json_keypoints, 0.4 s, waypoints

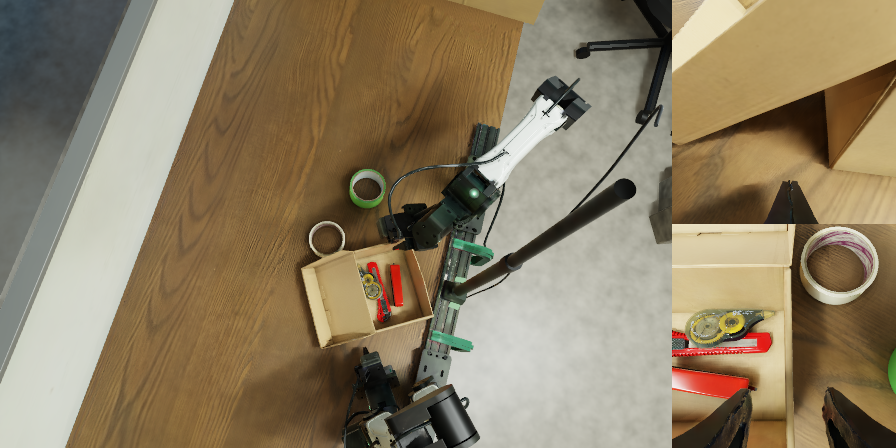R 169 -59 142, 50 29 -81, 51 -86 0, 36. L 161 198 34, 47 -76 -45, -82 -56 10, 0. Camera 231 225 1322, 6 -23 -97, -96 -27 0
{"right": {"points": [108.9, -93.6, 239.4, 155.1, -34.6, 141.7, 183.3, -82.7, 141.9]}, "left": {"points": [105.0, 289.8, 87.7, 152.6, 192.6, 35.0, 169.1, 203.8, 32.9]}}

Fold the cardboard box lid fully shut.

{"right": {"points": [108.3, -100.3, 206.1, 153.0, -44.0, 106.1, 180.9, -92.3, 106.9]}, "left": {"points": [104.4, 289.2, 87.6, 153.3, 191.5, 36.9, 169.6, 202.9, 34.7]}}
